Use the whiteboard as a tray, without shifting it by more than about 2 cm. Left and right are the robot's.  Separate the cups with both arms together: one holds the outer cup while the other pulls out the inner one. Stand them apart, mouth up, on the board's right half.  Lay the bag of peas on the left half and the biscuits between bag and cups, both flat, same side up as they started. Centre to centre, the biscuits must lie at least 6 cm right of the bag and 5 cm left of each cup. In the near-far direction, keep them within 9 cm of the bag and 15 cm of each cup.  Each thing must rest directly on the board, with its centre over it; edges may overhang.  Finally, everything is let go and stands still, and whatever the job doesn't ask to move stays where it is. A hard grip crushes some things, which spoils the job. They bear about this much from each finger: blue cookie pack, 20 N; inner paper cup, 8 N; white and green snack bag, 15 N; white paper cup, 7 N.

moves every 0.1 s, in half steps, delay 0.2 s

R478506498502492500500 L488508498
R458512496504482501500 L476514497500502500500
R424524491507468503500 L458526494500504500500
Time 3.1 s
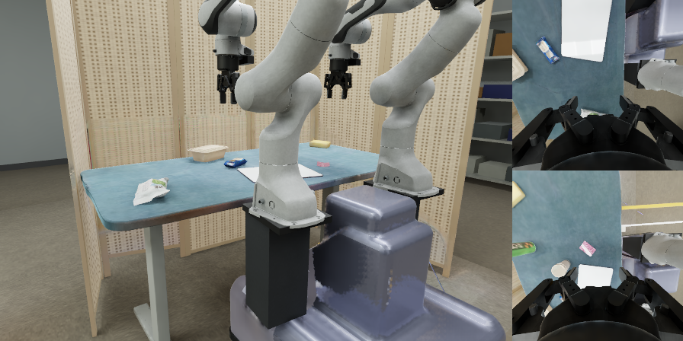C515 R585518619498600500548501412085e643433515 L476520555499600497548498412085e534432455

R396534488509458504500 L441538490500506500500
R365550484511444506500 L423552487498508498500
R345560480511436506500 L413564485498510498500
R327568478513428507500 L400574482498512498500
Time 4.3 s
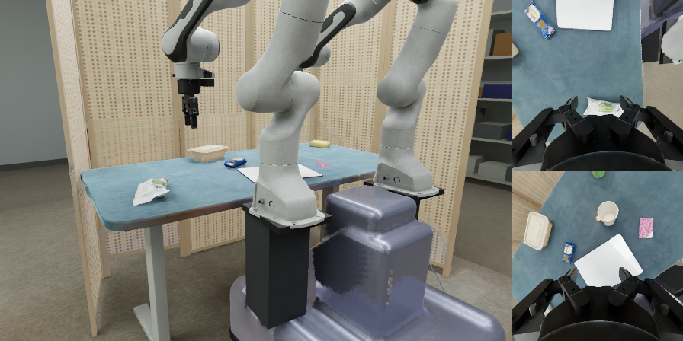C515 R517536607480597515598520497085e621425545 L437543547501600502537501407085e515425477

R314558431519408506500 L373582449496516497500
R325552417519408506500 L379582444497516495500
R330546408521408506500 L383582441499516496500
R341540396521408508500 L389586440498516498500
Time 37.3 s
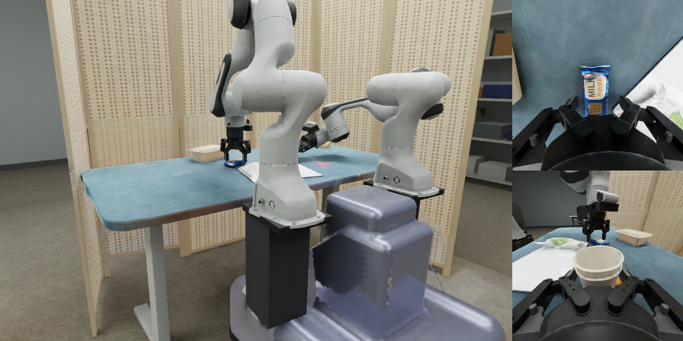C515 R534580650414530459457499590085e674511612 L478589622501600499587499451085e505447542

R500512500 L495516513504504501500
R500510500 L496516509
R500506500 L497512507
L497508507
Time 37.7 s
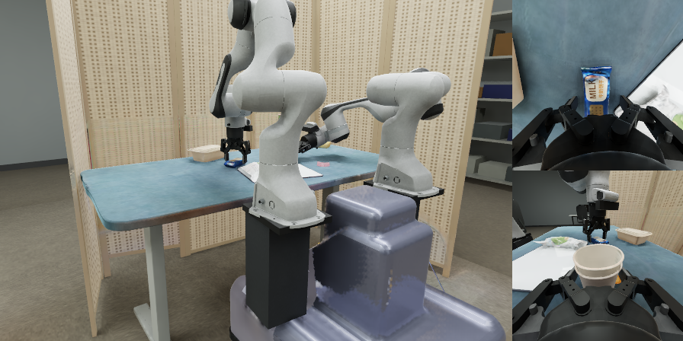C515 R534581650414532459457499590085e674511612 L477590622501600500586500449085e505448542

L497502507
L498498508
L499496504
hold
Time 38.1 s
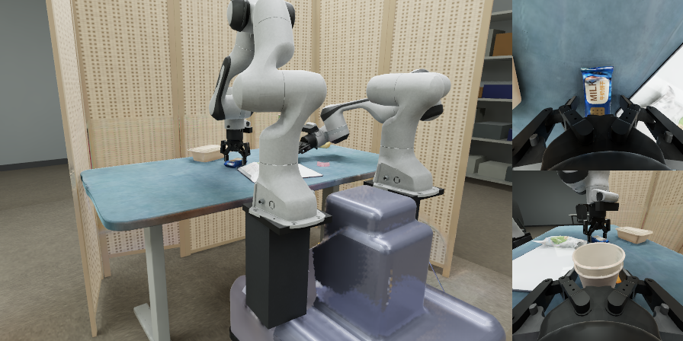C515 R534582650414532459457500590085e674512612 L477591623500600501586500449085e504449543

hold
hold
hold
hold
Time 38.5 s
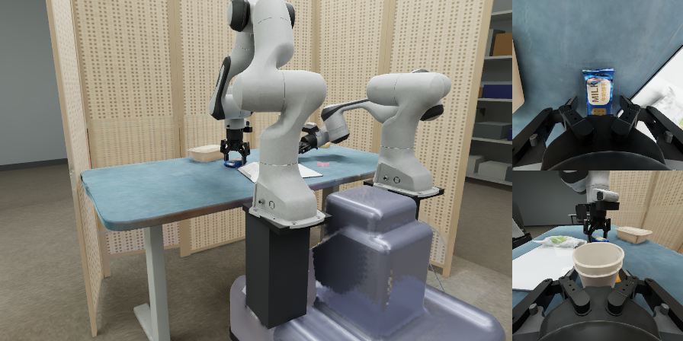C515 R534582650414532460457500590085e674512612 L477591624500600501586500449085e504449543

hold
hold
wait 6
R498500500 L500498500500500502467
R496500497 L500498500500500502467
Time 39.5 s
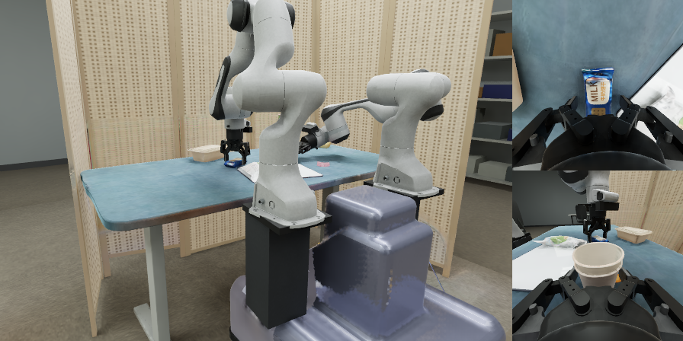C515 R534582650414532460457500590085e674512612 L477591623500600501586500449085e504449543

R496500497500498500477 L500498500500500500471
R496500497500498500477 L500498500500498500479
R496500497500498500480 L500498500500498500488
R496498497500498500489
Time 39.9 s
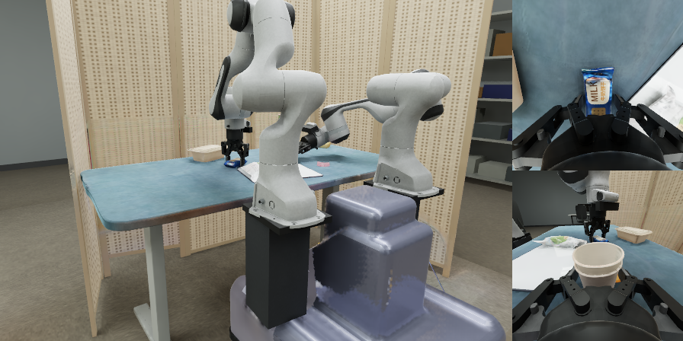C515 R534582650414532460457500590069e674512612 L477591623500600500586500448053e504449543

L500498500
hold
R498494500 L500490500
R500490500 L500484500
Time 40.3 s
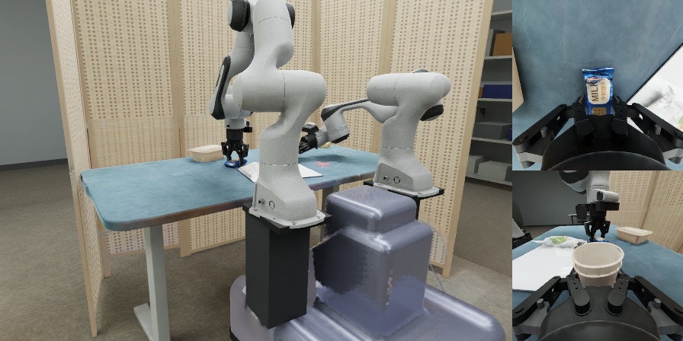C515 R533581650414532459457499590062e674512612 L477591623500600500586500449052e504449543

R502476500 L500462500
R502466500 L500442500
R504454499 L500422500
R509446498 L500408500
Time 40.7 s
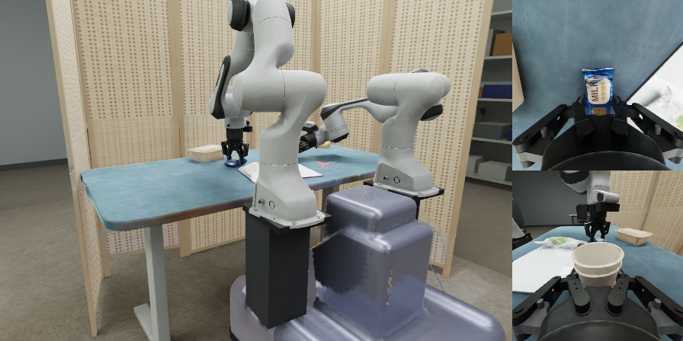C515 R532579651414531459457499590062e674512612 L477589623501600500586500449052e504447541

R513448494 L501412496
R518454493 L501422494
R518470491 L502450492
R518484491 L504474491
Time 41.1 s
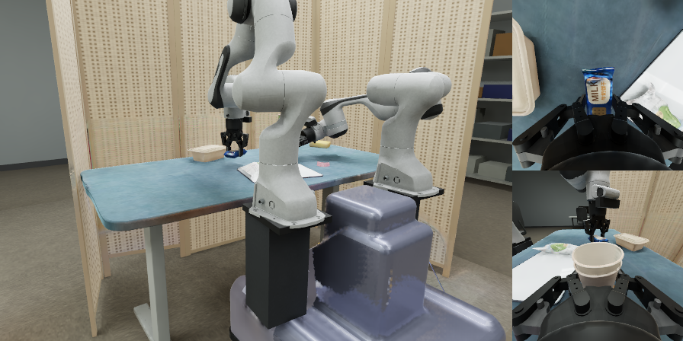C515 R531572651414530459457498590062e674510612 L477577625501600501586500449052e505443537

R516494491 L504490489
R514498491 L504498489
R514498491 L504498489
R514498491 L502498490
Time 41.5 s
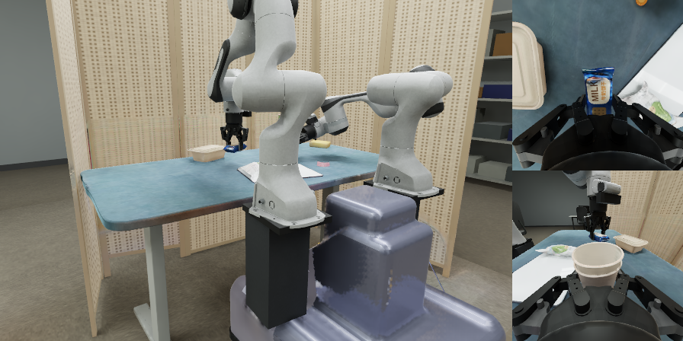C515 R532570651414531459457498590062e675508611 L477574625501600501586500449052e506441534

R514498492 L502496492
R511500496 L501494494
R507500497 L500494498
L500496500
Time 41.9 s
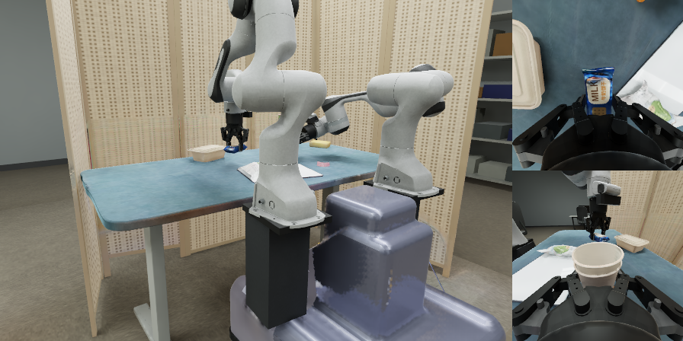C515 R533569650414531459457499590062e676507611 L477574623500600500586500449052e506441534

R498504498
R498504500
R496504501
R495502503
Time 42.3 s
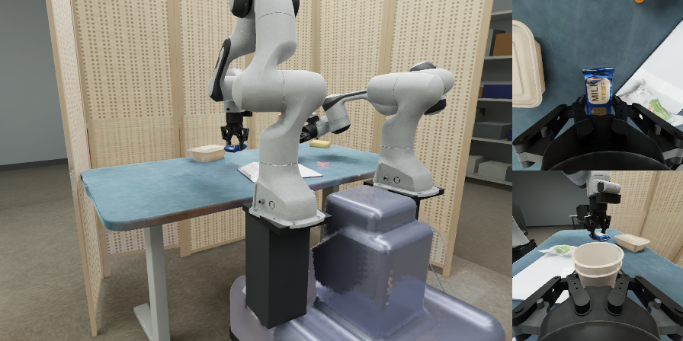C515 R534569650415532459457500590062e676505611 L477573623500600500586500449052e506440533

R495502503
R495500503
R495500503
R495500503
R495500503
R495500503
R497500506
R497500506
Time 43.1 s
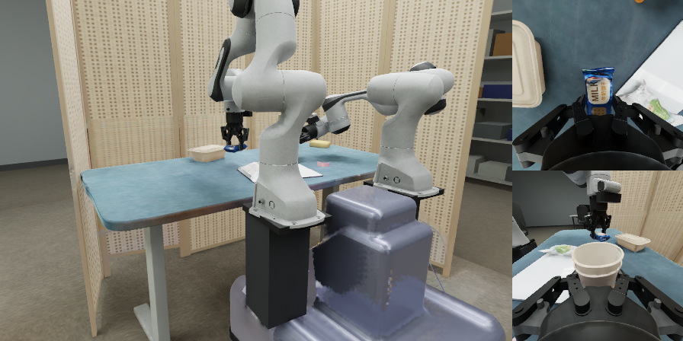C515 R534570650415532459456500590062e676505611 L477573623500600500586500449052e506440533

R499500506
hold
hold
hold
hold
